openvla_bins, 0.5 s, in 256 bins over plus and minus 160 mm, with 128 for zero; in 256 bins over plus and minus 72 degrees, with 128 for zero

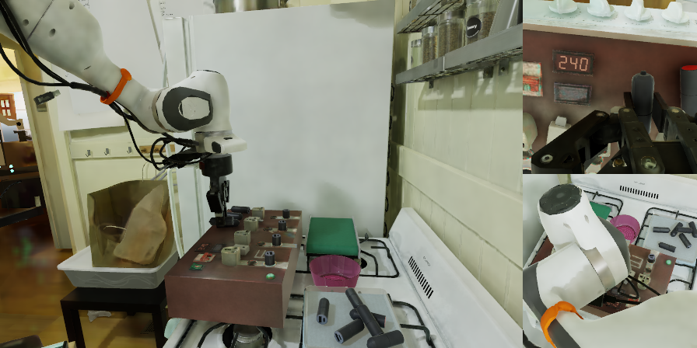R -98 112 771, 6 98 20, 10 -21 97, 21. Camera 420, -4 -98 -20

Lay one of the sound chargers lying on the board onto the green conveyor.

128 129 128 128 128 128 2
